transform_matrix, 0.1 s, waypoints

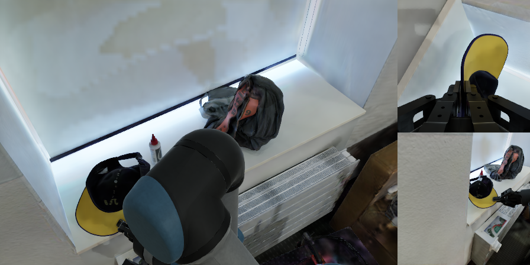R 385 384 104, 81 42 -41, 18 49 85, 4. Camera -83 330 933, 64 -24 -73, -37 -93 -1
matrix: -0.556 0.176 0.812 0.385 0.764 0.493 0.416 0.384 -0.327 0.852 -0.409 0.104; gripper: 0.004

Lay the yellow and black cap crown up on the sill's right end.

matrix: -0.674 0.082 0.734 0.381 0.660 0.512 0.549 0.371 -0.331 0.855 -0.399 0.121; gripper: 0.000
